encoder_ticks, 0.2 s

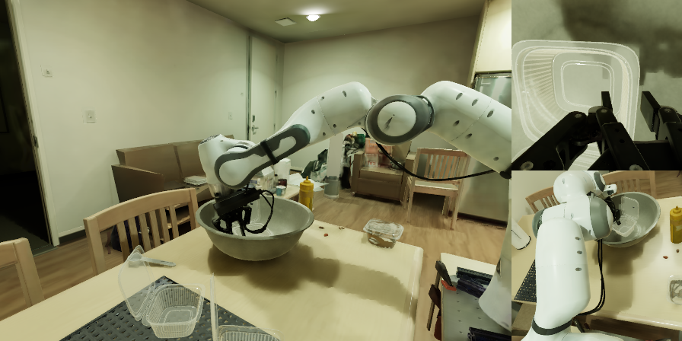R joints 9 59 7 -61 -18 107 53, 715 112 47, -14 -23 -96, 51 82 -27, 34. Camera 229 747 463, 54 -81 -23, -83 -56 2
2145,2718,2126,1358,1848,3270,2647,34

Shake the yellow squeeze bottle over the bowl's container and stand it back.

2139,2684,2140,1414,1874,3168,2655,75
